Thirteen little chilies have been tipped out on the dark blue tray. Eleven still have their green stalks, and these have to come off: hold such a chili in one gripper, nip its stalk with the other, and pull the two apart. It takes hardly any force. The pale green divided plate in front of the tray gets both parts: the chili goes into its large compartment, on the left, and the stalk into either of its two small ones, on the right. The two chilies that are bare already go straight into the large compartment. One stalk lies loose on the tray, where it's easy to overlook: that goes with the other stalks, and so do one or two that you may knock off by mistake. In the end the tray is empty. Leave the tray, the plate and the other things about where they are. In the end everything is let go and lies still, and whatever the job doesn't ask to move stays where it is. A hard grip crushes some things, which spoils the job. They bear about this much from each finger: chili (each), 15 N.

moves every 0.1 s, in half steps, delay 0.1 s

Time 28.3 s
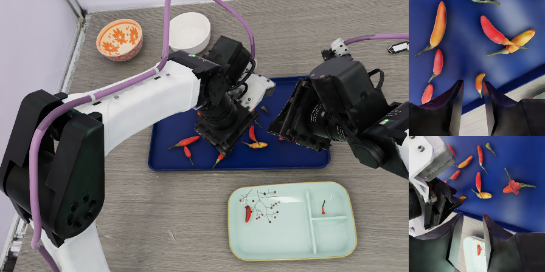C560 R499656336451565558576565492027 L471675337512599512571500430029

L501508490
L504504496
L504500498
hold
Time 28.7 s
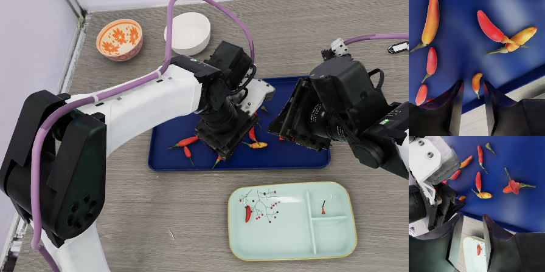C560 R499656336451565558576564492027 L471676336511599511572500430029

hold
hold
hold
L500502500500502500479
L500506500500502500479
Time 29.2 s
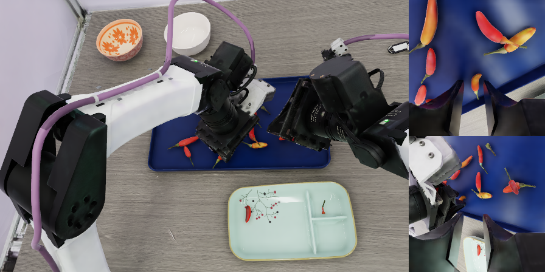C560 R499656336451565558576564492027 L471676335511599511572499430023

L498506500500502500485
L496506502
L496506502
L496504502
L498484502
L500462504
L505446506495490490500
L509430507490480479500
